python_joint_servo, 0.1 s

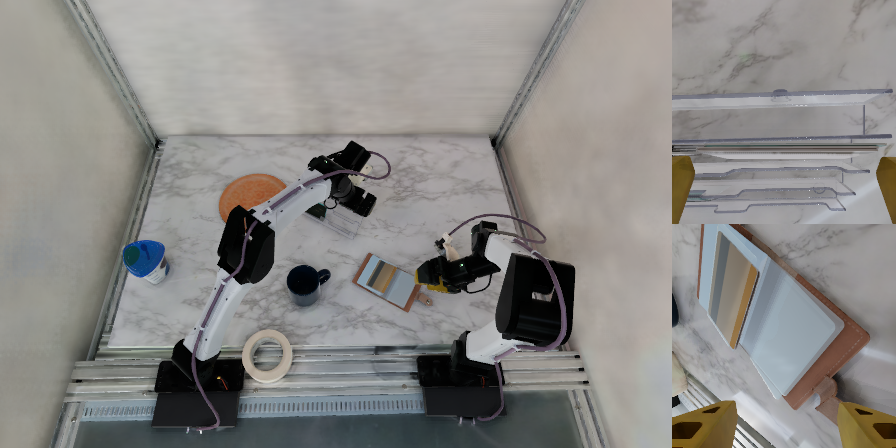R joints -12 88 41 -52 -41 -16, 209 -240 55, 3 66 -75, -1 -75 -66, 50. L joints -39 138 127 -53 -3 -6, 445 -58 96, 36 -24 -90, -55 -83 0, 93. Camera -160 16 970, 51 -3 -86, -2 -100 2
right.servo_j([-0.204, 1.539, 0.719, -0.912, -0.710, -0.280])
right.gripper.move(0.050)
left.servo_j([-0.687, 2.410, 2.213, -0.920, -0.057, -0.098])
left.gripper.move(0.093)

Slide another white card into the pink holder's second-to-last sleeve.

left.servo_j([-0.685, 2.407, 2.203, -0.906, -0.056, -0.098])
